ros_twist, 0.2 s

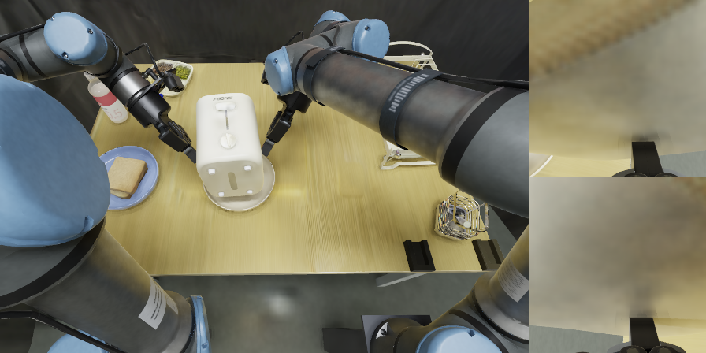R 423 3 203, -67 50 -55, 66 7 -75, 0. L 405 166 203, -54 -64 -55, -66 -7 74, 0. Camera 65 5 738, 47 0 -88, 0 -100 0

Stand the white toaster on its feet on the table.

right_twist: {linear: {x: 0.001, y: 0.005, z: -0.005}, angular: {x: -0.10, y: 0.73, z: 0.01}}
right_gripper: {position: 0.000}
left_twist: {linear: {x: 0.003, y: 0.007, z: -0.004}, angular: {x: -0.07, y: 0.73, z: 0.03}}
left_gripper: {position: 0.000}
